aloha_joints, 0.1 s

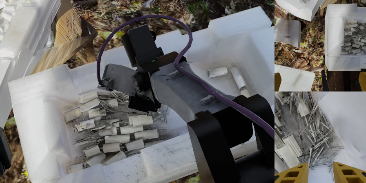R joints 4 109 68 -30 1 -54, 403 -127 95, 31 0 -95, 80 -54 26, 27. L joints 13 78 98 -83 7 11, 279 193 377, 47 -1 -88, 0 -100 2, 93. Camera 67 8 887, 40 -14 -91, -33 -94 0
[0.228, 1.358, 1.710, -1.447, 0.118, 0.186, 1.00, 0.070, 1.903, 1.178, -0.526, 0.018, -0.934, 0.29]

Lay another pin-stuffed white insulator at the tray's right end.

[0.228, 1.358, 1.710, -1.447, 0.118, 0.186, 1.00, 0.149, 1.989, 1.297, -0.711, -0.056, -0.980, 0.29]
